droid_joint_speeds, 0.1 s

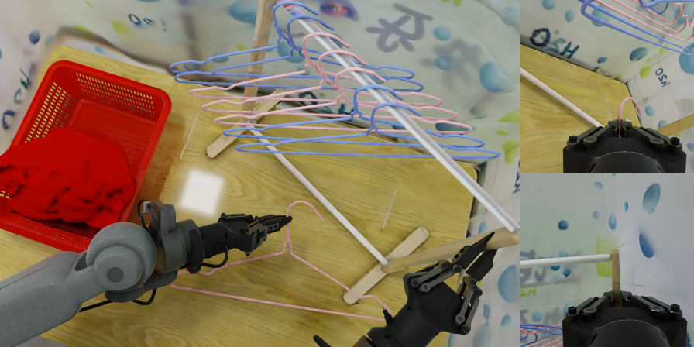R joints 93 -72 -152 129 11 -1 36, 472 -352 391, 91 -38 17, -38 -92 -4, 10. L joints 53 -67 11 -108 -78 26 -26, 448 -108 168, 58 -68 -45, -22 -66 72, 5. Camera 309 -111 967, 24 9 -97, 35 -94 0

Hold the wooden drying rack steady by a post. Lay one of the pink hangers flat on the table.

[0.00, 0.00, 0.00, 0.00, 0.00, 0.00, 0.00, 1.00, -0.01, -0.23, -0.05, 0.42, -0.47, 0.20, -0.15, 1.00]
